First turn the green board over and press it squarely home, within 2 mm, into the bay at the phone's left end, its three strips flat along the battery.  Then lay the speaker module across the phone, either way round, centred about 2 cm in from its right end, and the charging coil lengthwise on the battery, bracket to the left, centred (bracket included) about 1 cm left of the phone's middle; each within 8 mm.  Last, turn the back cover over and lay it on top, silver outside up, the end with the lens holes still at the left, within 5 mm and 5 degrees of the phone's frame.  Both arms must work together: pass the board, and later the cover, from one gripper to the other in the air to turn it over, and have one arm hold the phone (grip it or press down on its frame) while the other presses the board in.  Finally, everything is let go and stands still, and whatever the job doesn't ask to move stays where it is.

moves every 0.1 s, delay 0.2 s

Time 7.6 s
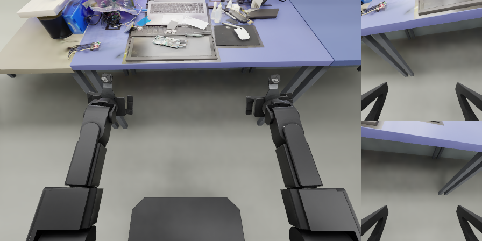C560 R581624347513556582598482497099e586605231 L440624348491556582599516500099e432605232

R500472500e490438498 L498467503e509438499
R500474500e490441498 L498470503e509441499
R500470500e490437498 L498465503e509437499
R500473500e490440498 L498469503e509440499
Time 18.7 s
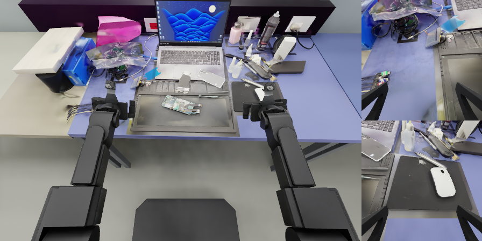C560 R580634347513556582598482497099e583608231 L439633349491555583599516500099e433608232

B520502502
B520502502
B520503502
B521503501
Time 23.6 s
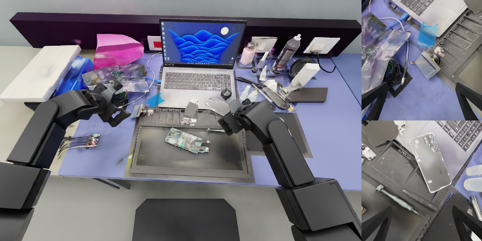C560 R546632330493588548577475558086e587603239 L445624339537578550559522422099e401586244

R438487479483474493495 L500491492487535511500
R440492480484475493500 L499492492493533510500
R465500479485473483500e525418613 L500493491497532507500
R477512480486478484500e499439581 L505494486504532501495e494478515
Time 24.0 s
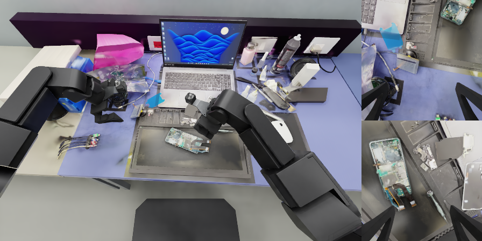C560 R520627320485597521551489585079e584597258 L447621334540590515506513401099e395572262

R477518482489481487500 L513493489511531495495e476454511
R485526487493490493500 L513484483519536492494
R492530491495497498500e487493511 L501488480524535495500
R502527496497500498500e496489511 L506495473521534492500
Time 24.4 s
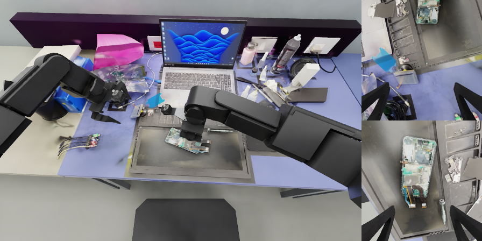C560 R509630315498600504524496597079e586578286 L450619331548588506465525410094e391562269

R509521500499499496500 L511499470519534490500
R507511503 L510499474519532490495
R506507500 L505501474519530491495
R503503499e501486511 L504502477516526491500
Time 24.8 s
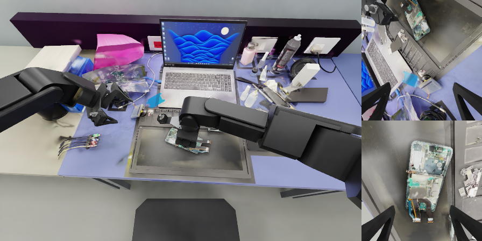C560 R507639313498600501523500597079e583576289 L453615325564576509436560452090e381548264

R503502499e500483514 L502503481513522492500
R507499502 L498505489509514496500
R506499501 L495506493505508498500
R505501497 L495505495502504500500
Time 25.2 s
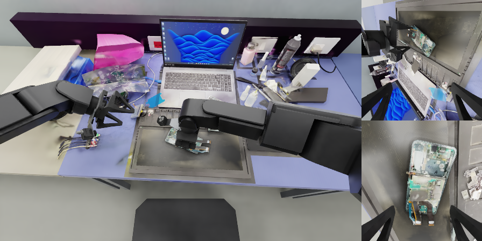C560 R507640313499600501522499598079e582573292 L457613318576565501435576495086e379548260

R502501497e501492505 L494506497
R502501498e501492505 L496505497
R503498502 L496504497
R500496504 L496504497
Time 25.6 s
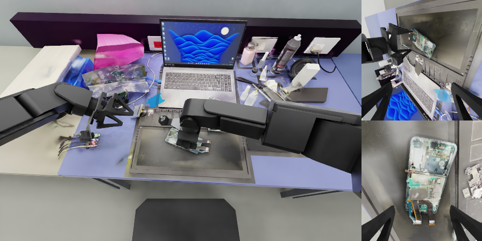C560 R508641312499600500523500597079e583572293 L457613317577563500437577502086e379548260

R500497502 L496503498
R500498501 L497502499
R500498501
hold
